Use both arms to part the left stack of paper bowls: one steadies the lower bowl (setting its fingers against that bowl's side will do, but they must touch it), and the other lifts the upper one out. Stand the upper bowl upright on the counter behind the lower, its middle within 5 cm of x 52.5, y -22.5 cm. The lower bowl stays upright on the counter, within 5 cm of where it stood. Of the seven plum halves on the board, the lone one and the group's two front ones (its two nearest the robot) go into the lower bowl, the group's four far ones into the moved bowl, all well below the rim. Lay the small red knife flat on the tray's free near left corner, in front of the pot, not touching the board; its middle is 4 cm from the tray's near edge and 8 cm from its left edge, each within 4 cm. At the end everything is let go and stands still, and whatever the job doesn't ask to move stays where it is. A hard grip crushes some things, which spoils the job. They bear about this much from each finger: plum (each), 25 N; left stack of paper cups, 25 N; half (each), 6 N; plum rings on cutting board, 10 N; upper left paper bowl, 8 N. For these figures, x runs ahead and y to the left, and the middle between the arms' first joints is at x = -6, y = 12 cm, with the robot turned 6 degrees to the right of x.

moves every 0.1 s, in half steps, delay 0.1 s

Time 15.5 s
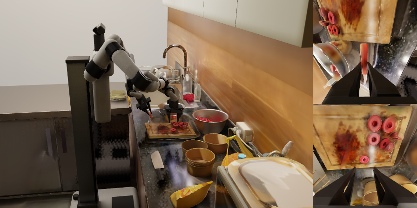C521 R530697682501600500599499516045e487613616 L496701724549587505413549490015e450621784

R500530500 L528560519e493532495
R504526498 L527556504e494544491
R503516502 L518550495
R504510501 L510542500
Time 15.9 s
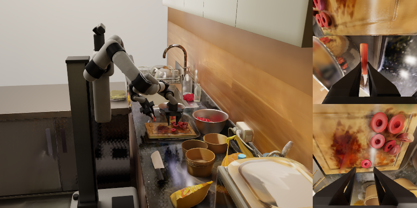C521 R529701682500600499599501515045e487616618 L501712730549587507413549490015e449623785

R504506501 L512526496
R506506499 L512520496
R506506499 L505514496500502500514e490520498
R506506499 L501510496500502500510e487520501
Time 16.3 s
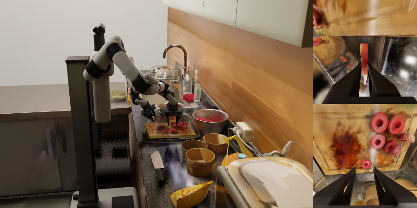C521 R529702682500600499599500515045e487616618 L503715730549587506414550490016e449626783

R502504501 L492508497500500500506
L491506499
hold
hold
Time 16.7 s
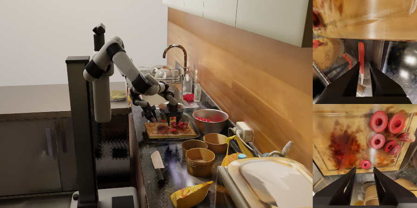C521 R529702682500600499599500515045e487617618 L503716729549587506413549491024e448628783

hold
hold
hold
R503514499 L488478499
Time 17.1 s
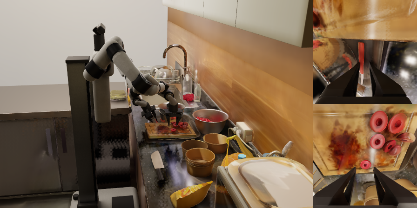C521 R529702682501600499599500515045e487617618 L503716729549587506414549491024e448628784

R506526499 L475454497
R501534498 L452418503498500503500
R499532502 L433396516499500509500
R499520502 L428396540499498526500
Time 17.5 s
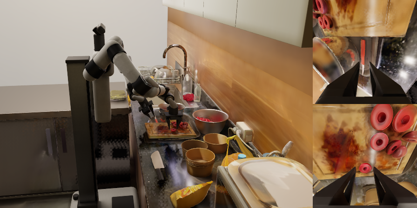C521 R530708681500600499599500515045e487620619 L495702729548588504413548490024e444617788

R499512502 L435408555498496542500
R502502501501502498483 L452428555498496538500
R502500501501502498483 L463442543498496528500
R502498501502500501491 L467464530497496522500e467414494
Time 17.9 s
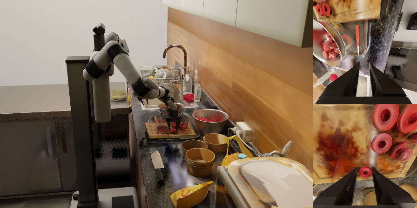C521 R530710681501600499599499515029e486621619 L485687739525597504404525486024e436595792

L472472519496498519500e474426489
R500490500 L490476518499500512500
R499482497 L493482517500500507500
R500464500 L485496507500498507500
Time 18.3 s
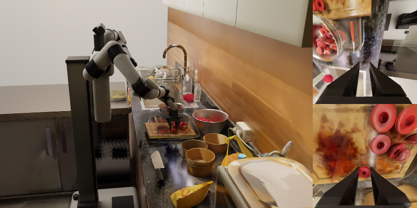C521 R530710682501600500599499516029e487620619 L481682741515599502402515486024e432584791

R500448500 L492500502e504480491
R503448499 L494502498e508478488
R499458497
R497478498 L504498498
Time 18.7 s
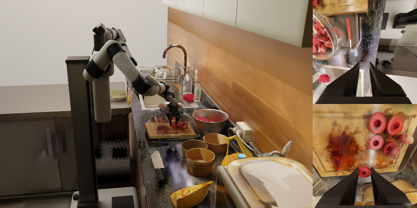C521 R530702682501600500599499516029e487617618 L480681742514599503402514485024e431581790

R498488499 L495504497
R497494498
R497496498
R497496498
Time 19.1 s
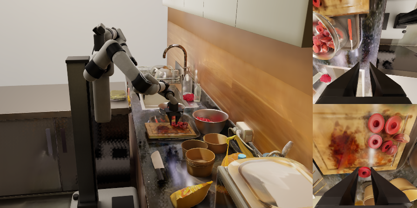C521 R530701682501600500599499516029e487616617 L480682742513599503402514485024e431581790

R497496501
R498496499
R499496502
hold
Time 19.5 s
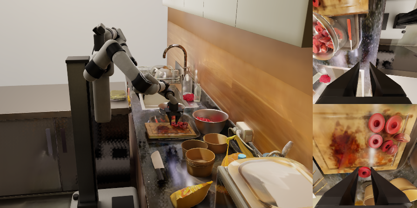C521 R530700682501600500599499516029e487615617 L480682742513599503402514485024e431581790

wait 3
R509490477498500499500
R519480455498498496500
R540474411497496493500
R552474383497494493500
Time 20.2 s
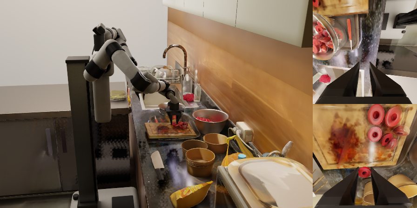C521 R532698676502600500599498517029e485612614 L480682742513599503402514485024e431581790

R559484359495494494500
R559496356495494494500
R557504352495496494500
R557504352495496494500
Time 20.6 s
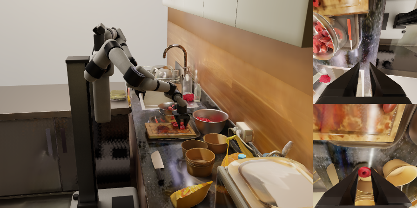C521 R543694652506600499597495523029e478604604 L480682742513599503402514485024e431581790

R553510354495494494500
R552514356495494494500
R541540388496496495500
R530566418
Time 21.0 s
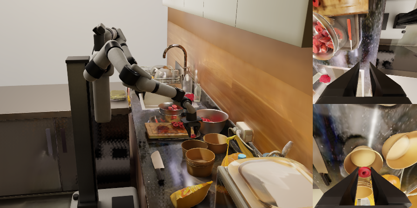C521 R556695621511599495596490526029e475603600 L480682742513599503402514485024e431581790

R510584465
R499586497
R500566507
R504546505
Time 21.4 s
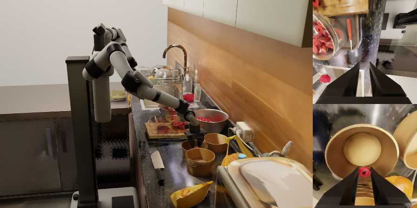C521 R557708616510599495596492527029e477610602 L480682742513599503402514485024e431581790

R502532501
R502526497
R498520496501498498518
R499512502501498498518
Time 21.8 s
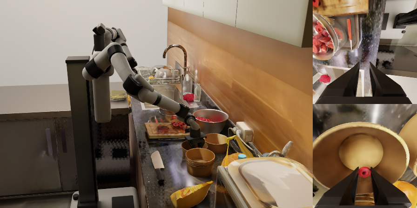C521 R558713616510599495596491527033e478614604 L480682742513599503402514485024e431581790

R498508499500498500511
R498506499
R498506499
R499506497
